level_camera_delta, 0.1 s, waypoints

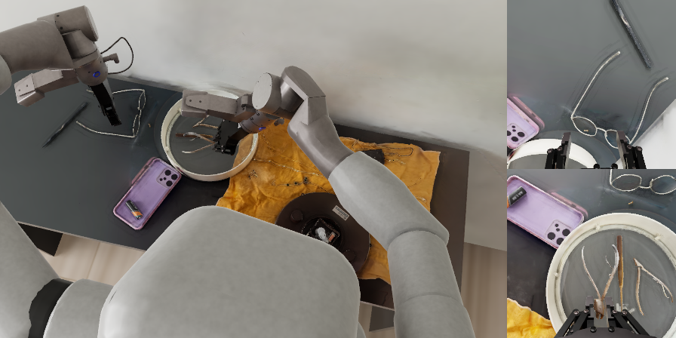R -80 960 435, -50 87 3, 7 0 100, 14. L -309 925 502, 0 100 0, -35 0 94, 58. Camera 1023, 0 93 36, 100 0 0

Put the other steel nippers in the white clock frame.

R501520501500500499486 L500500500500499500501
